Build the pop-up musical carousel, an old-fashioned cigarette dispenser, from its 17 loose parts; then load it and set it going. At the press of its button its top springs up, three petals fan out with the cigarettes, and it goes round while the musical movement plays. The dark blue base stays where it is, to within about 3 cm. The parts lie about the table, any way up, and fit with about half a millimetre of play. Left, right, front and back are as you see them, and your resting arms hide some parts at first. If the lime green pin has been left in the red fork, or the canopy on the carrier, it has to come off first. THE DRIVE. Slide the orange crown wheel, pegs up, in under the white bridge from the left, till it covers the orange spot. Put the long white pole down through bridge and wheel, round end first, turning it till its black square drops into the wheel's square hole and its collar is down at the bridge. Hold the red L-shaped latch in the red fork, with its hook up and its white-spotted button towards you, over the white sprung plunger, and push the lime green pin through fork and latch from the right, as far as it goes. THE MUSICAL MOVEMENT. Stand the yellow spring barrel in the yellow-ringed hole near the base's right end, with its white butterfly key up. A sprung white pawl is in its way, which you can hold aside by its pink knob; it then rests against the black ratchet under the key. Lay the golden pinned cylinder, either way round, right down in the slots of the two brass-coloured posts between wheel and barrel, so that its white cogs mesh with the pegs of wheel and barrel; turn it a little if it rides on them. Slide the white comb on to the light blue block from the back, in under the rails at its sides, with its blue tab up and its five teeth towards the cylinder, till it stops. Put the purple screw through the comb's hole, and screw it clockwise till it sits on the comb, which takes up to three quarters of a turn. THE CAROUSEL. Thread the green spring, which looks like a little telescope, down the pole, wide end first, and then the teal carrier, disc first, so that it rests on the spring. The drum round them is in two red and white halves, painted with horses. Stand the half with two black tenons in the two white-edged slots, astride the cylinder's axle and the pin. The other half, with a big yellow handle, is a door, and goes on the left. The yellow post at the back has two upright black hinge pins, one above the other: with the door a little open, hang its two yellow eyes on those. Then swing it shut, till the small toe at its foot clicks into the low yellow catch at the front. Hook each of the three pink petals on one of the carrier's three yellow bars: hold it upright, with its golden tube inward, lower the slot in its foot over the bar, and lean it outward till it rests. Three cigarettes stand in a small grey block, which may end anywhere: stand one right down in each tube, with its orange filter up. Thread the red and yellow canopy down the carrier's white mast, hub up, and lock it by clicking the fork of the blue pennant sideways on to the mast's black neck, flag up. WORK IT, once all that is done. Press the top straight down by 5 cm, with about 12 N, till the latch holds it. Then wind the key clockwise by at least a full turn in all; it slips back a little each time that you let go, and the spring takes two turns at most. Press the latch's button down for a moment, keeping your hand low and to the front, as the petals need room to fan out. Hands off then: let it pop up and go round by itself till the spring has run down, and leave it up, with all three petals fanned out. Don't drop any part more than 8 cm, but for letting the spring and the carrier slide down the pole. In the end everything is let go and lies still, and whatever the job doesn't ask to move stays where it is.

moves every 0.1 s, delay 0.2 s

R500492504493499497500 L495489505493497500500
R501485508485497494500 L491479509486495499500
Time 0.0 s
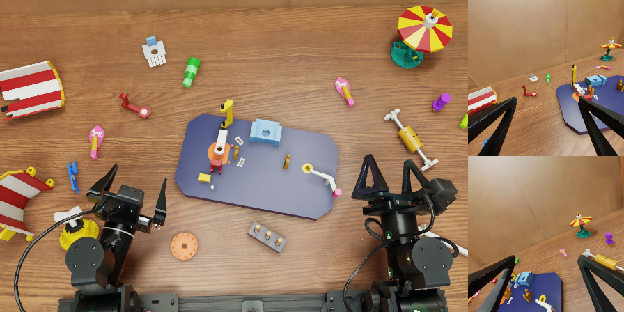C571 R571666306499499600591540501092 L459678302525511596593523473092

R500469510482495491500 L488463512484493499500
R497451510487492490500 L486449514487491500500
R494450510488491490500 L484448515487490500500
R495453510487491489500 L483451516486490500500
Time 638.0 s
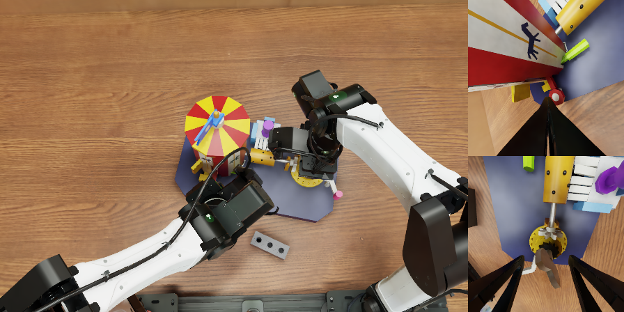C571 R544699315500600501508499600065 L490700302488576564555559440000

R502496502
R501496502
R500496501
R500497501
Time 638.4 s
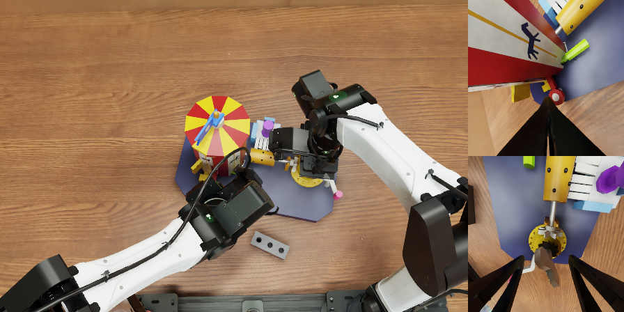C571 R544698315501600502506498600065 L490700302488576564555559440000

hold
hold
hold
R500499501500500500460
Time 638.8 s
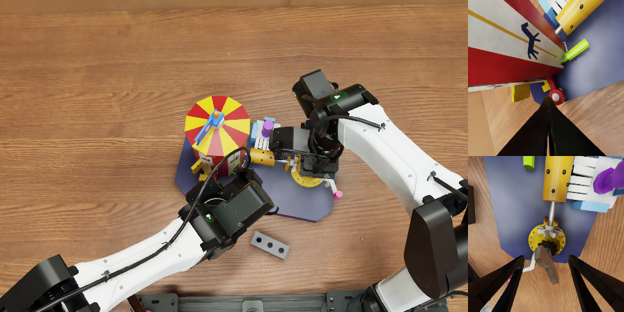C571 R544698315500600503506497600065 L490700302488576564555559440000

R500499501500500500460
R499499501501500500460
R499499502501500501473
R500500501500501500486
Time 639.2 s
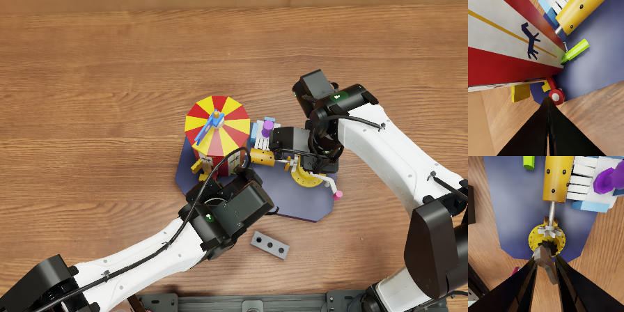C571 R544698315501600502506498600014 L490700302488576564555559440000

R500500501500501500492
R500500501500501500492
R500500501500501500492
R500501501
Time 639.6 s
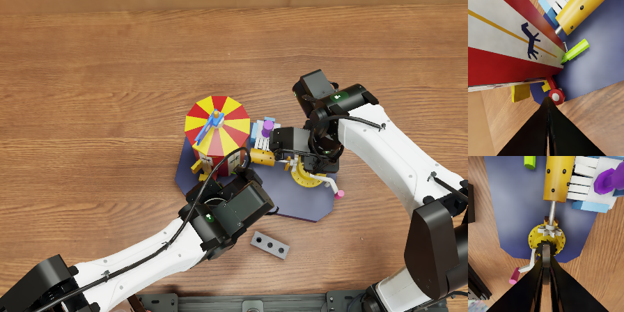C571 R544698315501600503505497600008 L490700302488576564555559440000

hold
R500501501500509500492
R500501501500516501492
R500501501500522501492
R500501500500524501492
R500501500500526501492
R500501500500527501492
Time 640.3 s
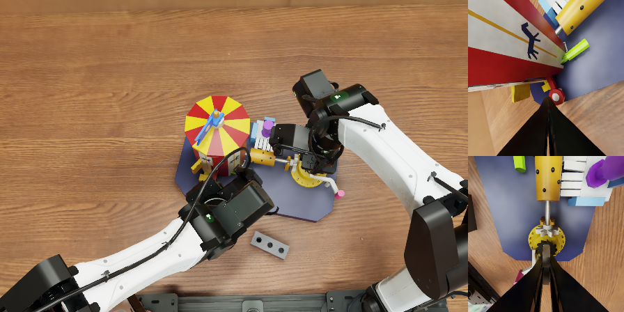C571 R544698315501600503522497597008 L490700302488576564555559440000

R500501500500527501492
R500502500500527501492
R500502500500527501492
R500501500500527501492
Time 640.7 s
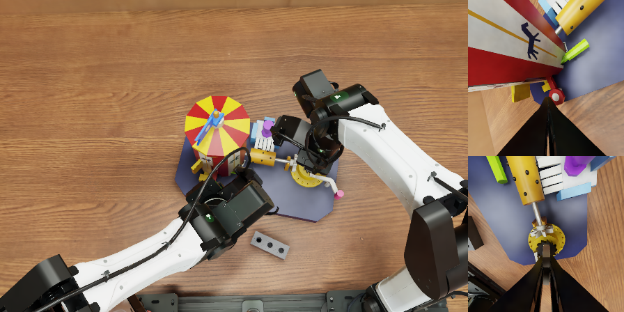C571 R544698316502600503546497589008 L490700302488576564555559440000

R500501499499527501492
R500501499499527501492
R500501499499527501492
R500501499500527501492
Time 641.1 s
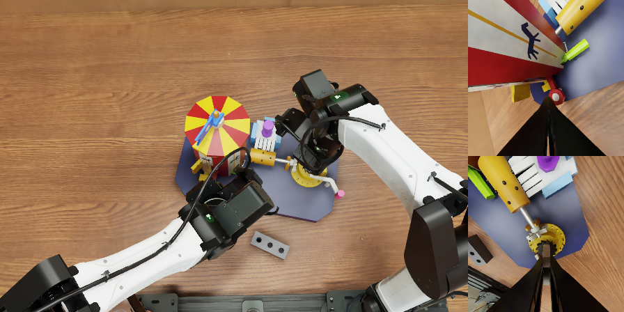C571 R544698316502600503567497574008 L490700302488576564555559440000

R499501499500527501492
R499502499499528501492
R499502499499527501492
R499501499499527501492
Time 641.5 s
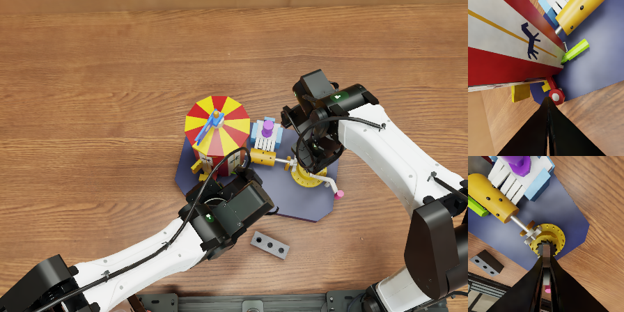C571 R544698316503600502584497554008 L490700302488576564555559440000

R499501499499527501492
R499501499499527501492
R498501499499527501492
R498501499499527501492
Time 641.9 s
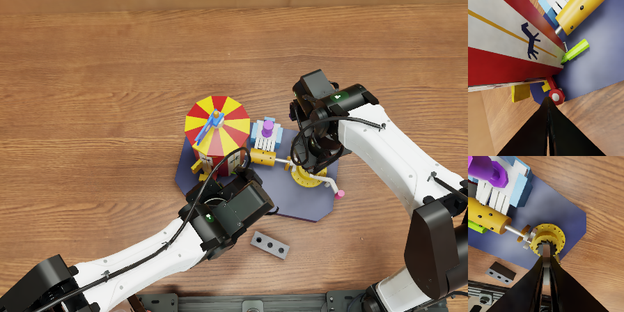C571 R544698316503600502595497530008 L490700302488576564555559440000

R498502500500527501492
R498501500500527501492
R498502498499527501492
R497502498499527502492
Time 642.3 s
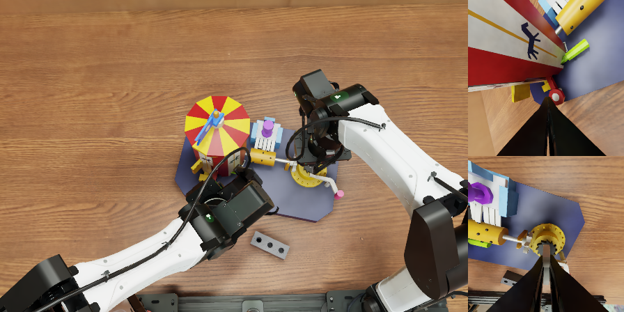C571 R544698316503600501600497504008 L490700302488576564555559440000

R497502498499527502492
R497502498499527502492
R497502498499526501492
R497501498499526501492
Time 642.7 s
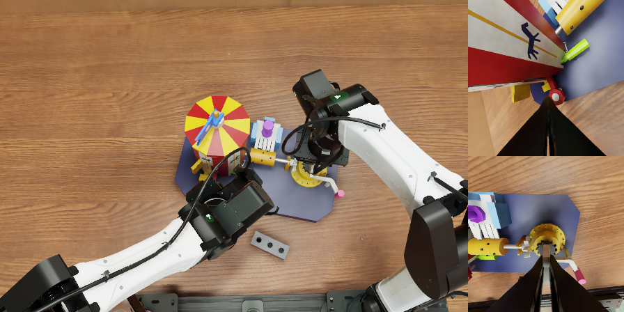C571 R544698317503600501597497478008 L490700302488576564555559440000

R497501499499527501492
R497502499499527502492
R497502500499527502492
R497501499499527502492
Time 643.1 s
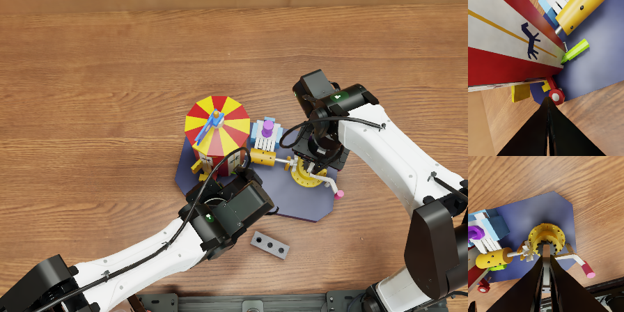C571 R544698317503600500588497453008 L490700302488576564555559440000

R496501499499526502492
R496501499499526502492
R496502499499526502492
R496502499499527502492
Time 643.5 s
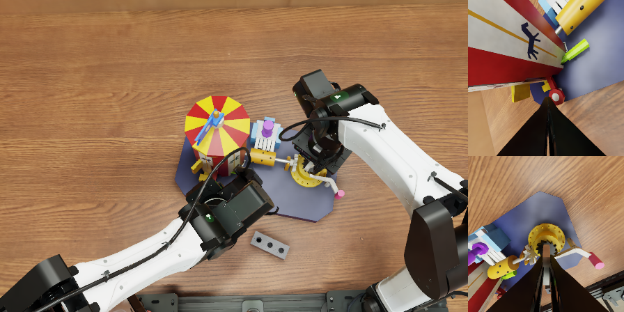C571 R544698317503600500573498432008 L490700302488576564555559440000

R496501499499527502492
R496501499499527502492
R496502500499527502492
R496502500499527502492
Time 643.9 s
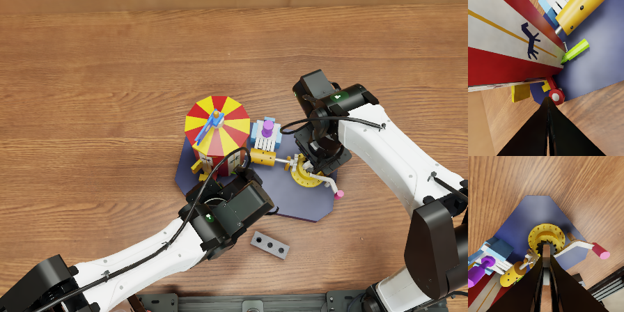C571 R544698317503600499553498415008 L490700302488576564555559440000

R496501500499527502492
R496501500499527502492
R496501500499526502492
R496501501499526502492
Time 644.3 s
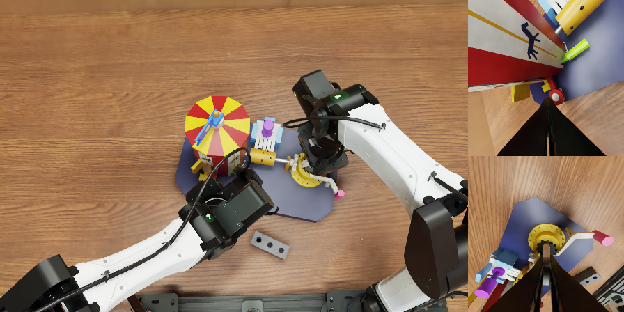C571 R544698317502600499529498404008 L490700302488576564555559440000

R496501501500527502492
R495501501500527502492
R496502500499519502492
R496501500499512501492
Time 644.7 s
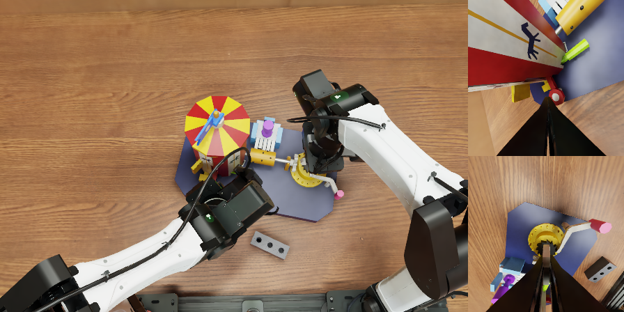C571 R545698317502600498504498400008 L490700302488576564555559440000

R496501501499506501492
R496501501500503501492
R495501502
R495502501
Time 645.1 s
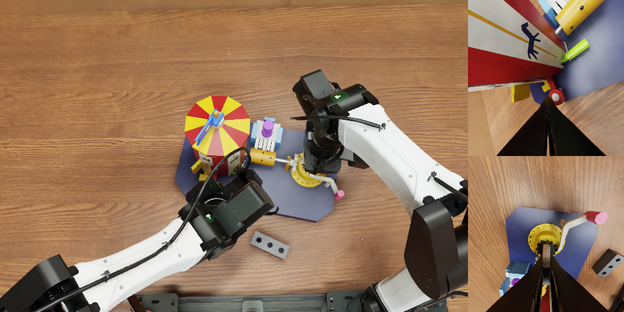C571 R545698317501600498494499400008 L490700302488576564555559440000

R496501501
R497501501
R498501501
R498501501
R498501501
R498501501
R498501501
R498501501
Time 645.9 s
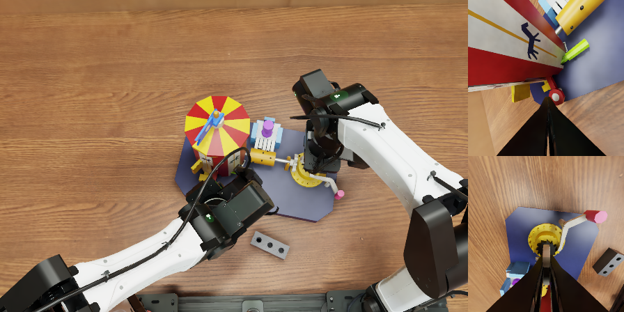C571 R545698317501600498493498400008 L490700302488576564555559440000

R498501501
R498501501
R498501501
R498501500500500501540
R498501500500500501540
R501502497499500500540
R505503494498500498520
R506503495498499497511
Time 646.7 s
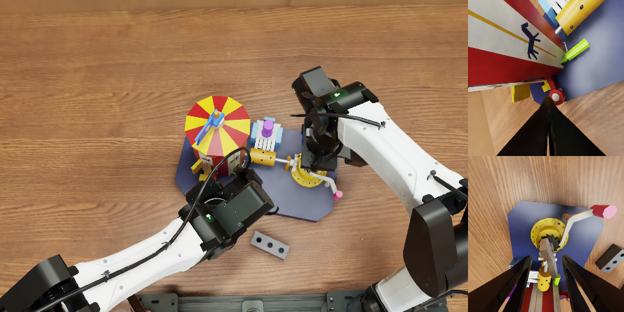C571 R543697319497600500493499400054 L490700302488576564555559440000

R505503495498499497500
R505503496
R505503497
R504503497
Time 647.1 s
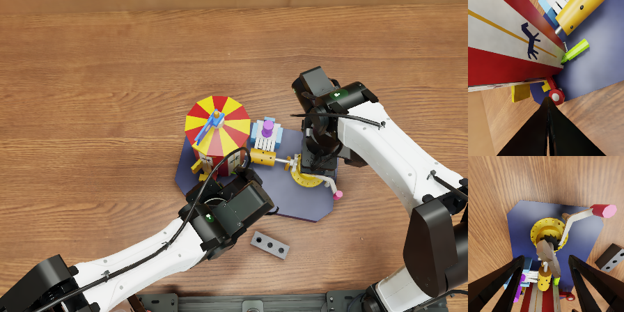C571 R543697319498600499492499400065 L490700302488576564555559440000

R505502496499500498500
R505501495498500499500
R504501495498493499500
R503501497499485499500
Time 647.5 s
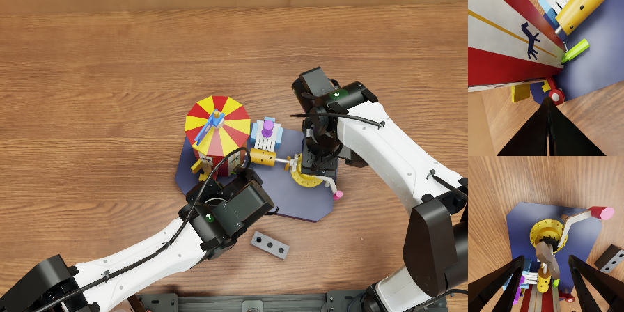C571 R543697318499600498492498400065 L490700302488576564555559440000

R502501498499478500500
R502501498500474500500
R502501498500472500500
R502501498500472500500
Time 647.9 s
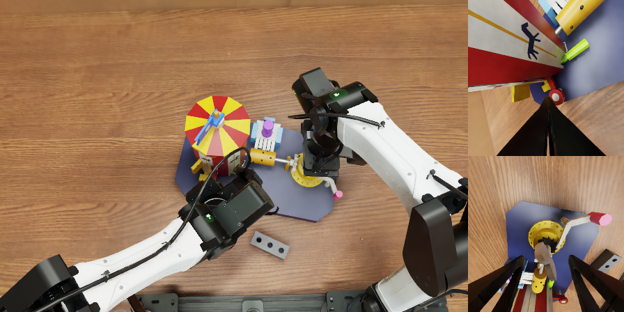C571 R543697317499600498507498400065 L490700302488576564555559440000

R502501498500471500500
R502501498500471500500
R502501498500471500500
R501501498500471500500
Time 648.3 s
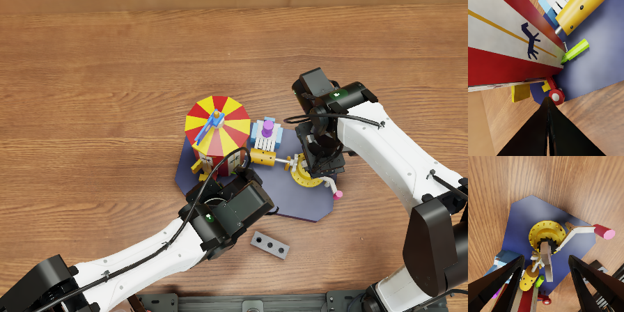C571 R543697317500600498532498405065 L490700302488576564555559440000

R501501497500470499500
R502501498500470499500
R502501498500471499500
R503501498500471499500
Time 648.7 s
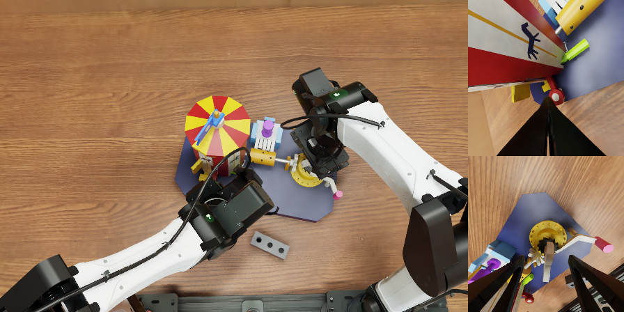C571 R543697317501600498555498416065 L490700302488576564555559440000

R503501498500471499500
R503501498499471500500
R503501497499470500500
R502501497500470500500
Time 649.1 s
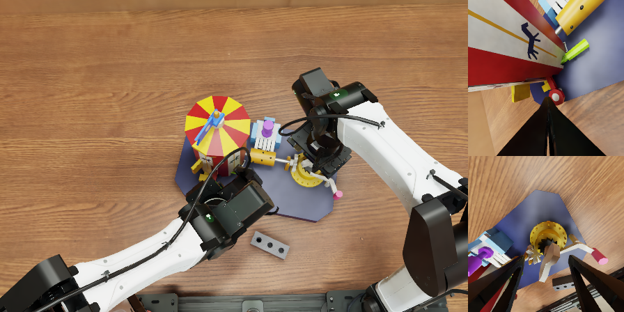C571 R543697317501600498574498433065 L490700302488576564555559440000

R501501498500470500500
R501501498500471500500
R501500498500471500500
R501500498500471500500
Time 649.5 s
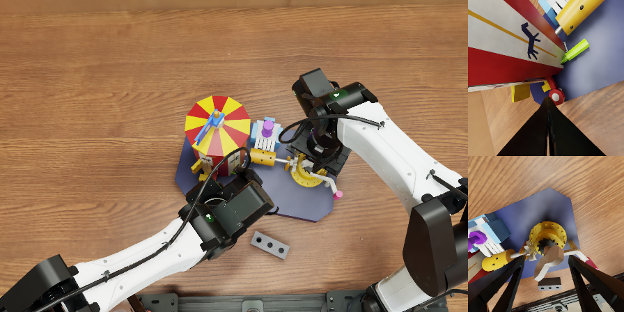C571 R543698317502600498589498455065 L490700302488576564555559440000

R502500498500471500500
R502500498500471500500
R502500498500470500500
R501500498500470500500
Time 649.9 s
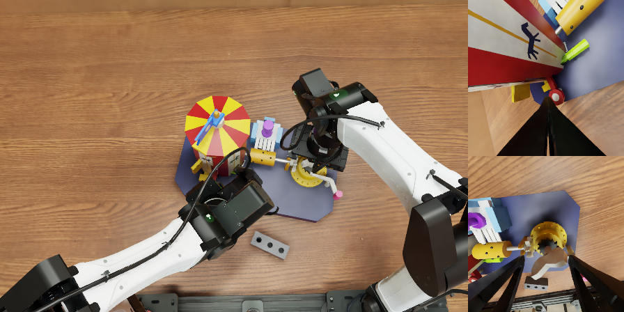C571 R543698316502600499598498480065 L490700302488576564555559440000

R502500498500470500500
R502500498500471500500
R502500498500471500500
R502500498500471500500
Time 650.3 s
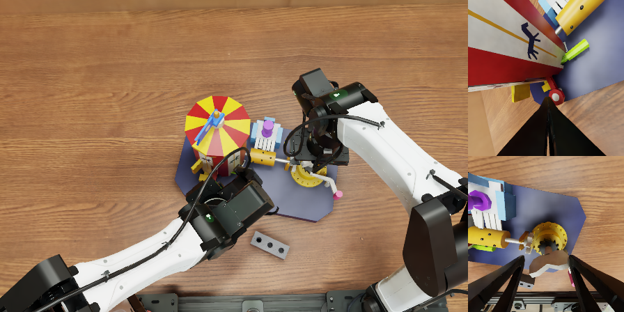C571 R543698316502600500600498506065 L490700302488576564555559440000

R502500498500471500500
R502500498500470500500
R502500498500470500500
R502500498500471500500
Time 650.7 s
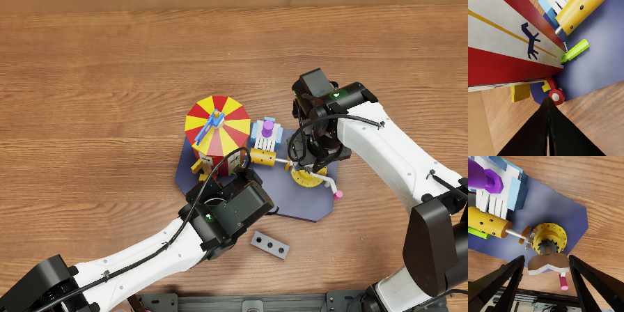C571 R543698316502600500595498532065 L490700302488576564555559440000

R502500498500471500500
R502500498500471500500
R501500498500471500500
R501500498500471500500
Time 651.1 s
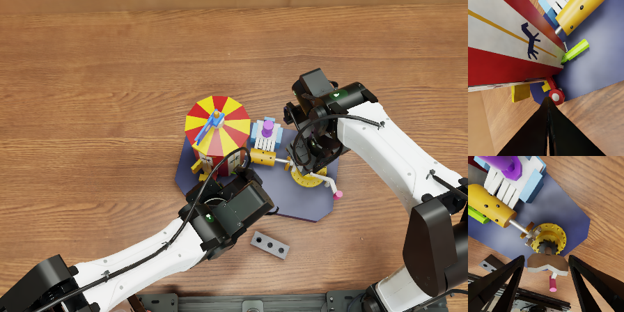C571 R543698316502600501583498555065 L490700302488576564555559440000

R501500498500471501500
R501500498500470501500
R501500498500470501500
R501500497500471501500
